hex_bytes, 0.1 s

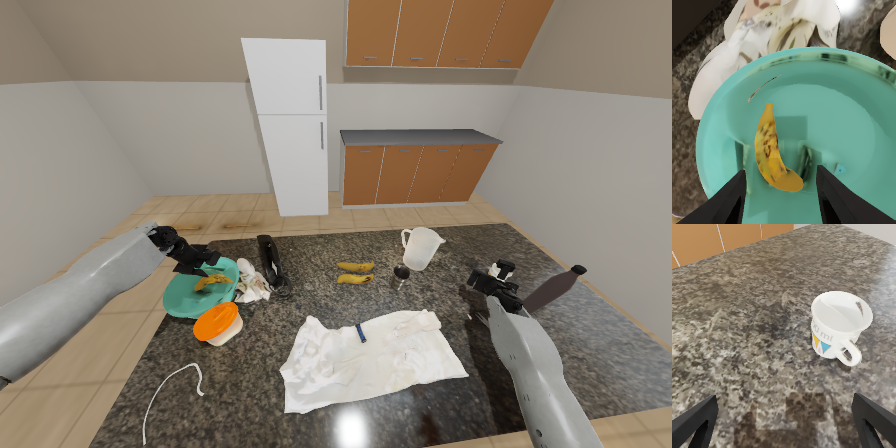R 604 632 430, 47 48 74, 85 0 -53, 90. L -464 578 425, 16 97 18, -10 20 -97, 45. Base. Camera 743, 1 64 77, 100 -1 0

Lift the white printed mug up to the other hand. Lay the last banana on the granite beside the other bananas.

82685184E7C480D82C00276C7DA83B7F580981F7C3800800800
